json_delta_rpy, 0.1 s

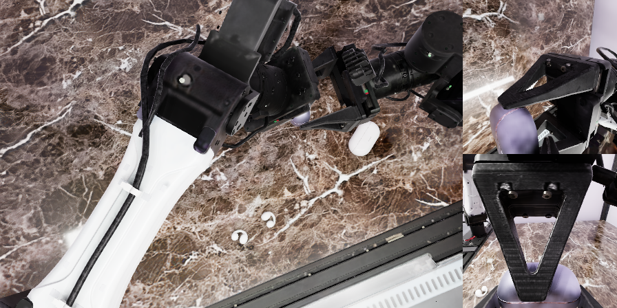R 271 -61 183, 8 100 -3, 100 -8 -1, 64. L 268 -63 216, -6 -65 -76, -5 -76 65, 0. Camera 135 98 757, 18 -7 -98, -37 -93 0

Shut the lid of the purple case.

{"right": {"grip": 0.25}, "left": {"position": {"x": 0.4, "y": 0.3, "z": -0.3}}}
